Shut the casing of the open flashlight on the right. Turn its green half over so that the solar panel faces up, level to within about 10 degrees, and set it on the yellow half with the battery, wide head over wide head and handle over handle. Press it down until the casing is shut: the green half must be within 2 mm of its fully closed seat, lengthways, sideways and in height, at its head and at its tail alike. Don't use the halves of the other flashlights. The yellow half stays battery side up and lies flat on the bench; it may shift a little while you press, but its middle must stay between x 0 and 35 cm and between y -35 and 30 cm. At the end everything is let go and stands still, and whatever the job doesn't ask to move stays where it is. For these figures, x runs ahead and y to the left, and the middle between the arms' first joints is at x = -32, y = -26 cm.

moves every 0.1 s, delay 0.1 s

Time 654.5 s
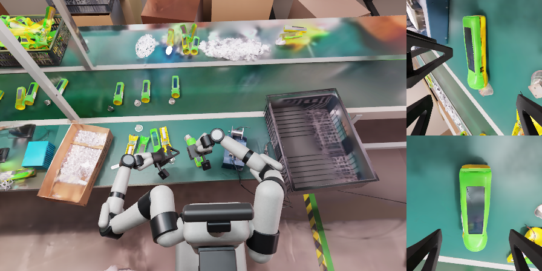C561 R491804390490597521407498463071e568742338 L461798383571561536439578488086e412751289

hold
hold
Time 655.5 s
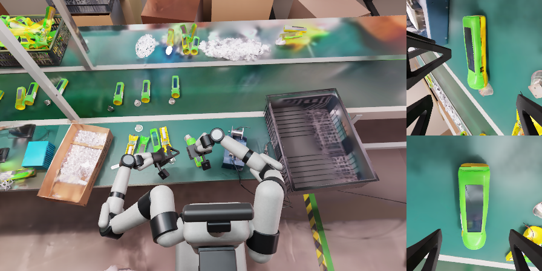C561 R491803390490597521407498462071e568742338 L461798383571561536439578488086e412751289

hold
hold
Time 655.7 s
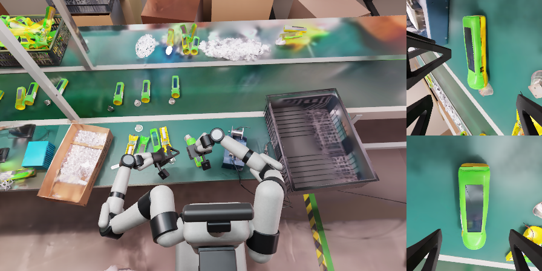C561 R491803390490597521407498463071e568742338 L461798383571561536439578488086e412751289

hold
hold
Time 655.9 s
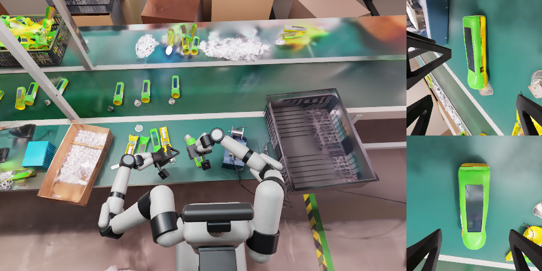C561 R491803390490597521407498463071e568742338 L461798383571561536439578488086e412751289

done
